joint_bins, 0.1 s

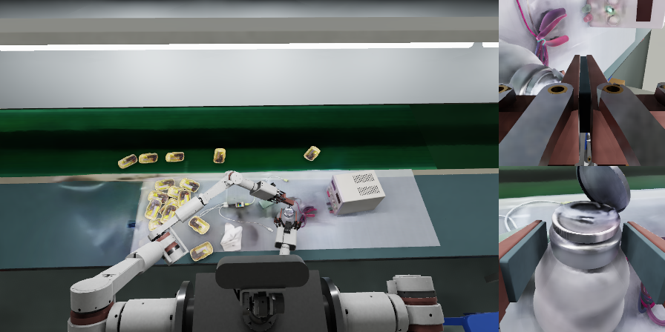R joints 103 -82 -142 -96 -52 69 75, 479 -180 76, 93 -20 -31, -21 -98 0, 55. L joints -125 -100 143 -63 -70 56 -29, 503 -184 129, -12 -84 -53, -8 -53 85, 0. Camera -82 35 1338, 54 -3 -84, -3 -100 2

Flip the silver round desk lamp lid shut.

128 128 128 128 128 128 128 109 128 131 132 123 130 128 123 0
